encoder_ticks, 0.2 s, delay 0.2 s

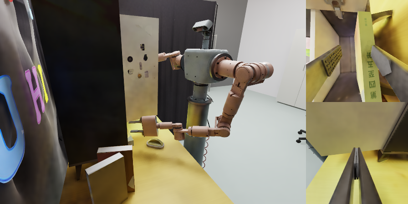R joints -20 44 -15 -45 -6 -82 59, 431 -366 246, 0 94 -34, 100 0 0, 0. L joints -84 -106 131 -72 119 15 -16, 531 -28 188, 86 -49 -13, -12 6 -99, 62. Camera 718 923 724, -32 -88 -34, -94 34 0
1816,2547,1873,1539,1974,1111,2724,0,1089,847,3542,1229,3403,2223,1864,62

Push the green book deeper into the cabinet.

1816,2547,1873,1539,1974,1111,2724,0,940,863,3557,1373,3412,2250,1732,60
